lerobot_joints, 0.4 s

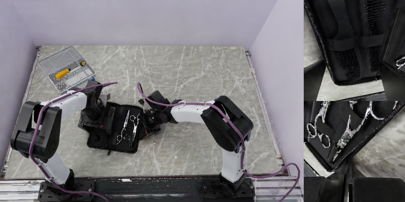R joints 44 111 60 -12 -27 30, 219 29 15, 0 61 -79, 34 -74 -57, 0. L joints -16 97 54 -41 7 -7, 247 206 20, 7 -15 -99, -17 -98 14, 88. Camera -167 25 960, 51 -4 -86, -2 -100 4
{"right_j1.pos": 43.7, "right_j2.pos": 111.1, "right_j3.pos": 59.8, "right_j4.pos": -11.6, "right_j5.pos": -26.5, "right_j6.pos": 29.6, "right_grip.pos": 0, "left_j1.pos": -16.0, "left_j2.pos": 97.4, "left_j3.pos": 53.9, "left_j4.pos": -40.7, "left_j5.pos": 6.9, "left_j6.pos": -6.8, "left_grip.pos": 100}

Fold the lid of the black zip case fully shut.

{"right_j1.pos": 43.8, "right_j2.pos": 111.1, "right_j3.pos": 59.5, "right_j4.pos": -11.8, "right_j5.pos": -26.1, "right_j6.pos": 29.9, "right_grip.pos": 0, "left_j1.pos": -18.8, "left_j2.pos": 97.1, "left_j3.pos": 54.3, "left_j4.pos": -40.9, "left_j5.pos": 8.4, "left_j6.pos": -10.9, "left_grip.pos": 100}
